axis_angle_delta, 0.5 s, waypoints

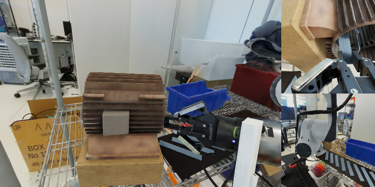R 542 252 145, 69 70 -18, 27 -2 96, 21. Camera 267 423 365, 87 -27 -42, -26 -96 7

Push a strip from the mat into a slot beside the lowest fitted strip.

position: 0.3 1.2 -0.2; rotation: 0.81 -0.58 0.05 1.2; gripper: 0.0
